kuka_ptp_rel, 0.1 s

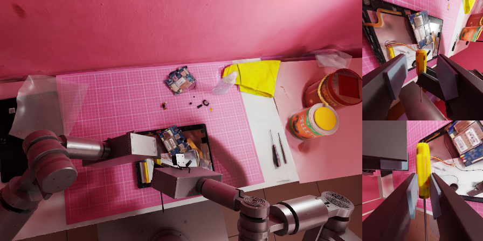R joints 127 -97 11 94 15 -74 -81, 337 17 92, 36 49 -79, -9 -83 -55, 15. L joints -115 -96 135 -89 -45 82 -50, 379 42 107, -9 -66 -75, -1 -75 66, 41. Camera 317 78 743, 21 -21 -95, -18 -97 17

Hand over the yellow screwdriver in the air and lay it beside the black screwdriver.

R: GRIP(7.4)
L: PTP_REL {A1 0.00, A2 -0.10, A3 0.07, A4 0.07, A5 0.06, A6 -0.04, A7 -0.05}
L: GRIP(41.0)
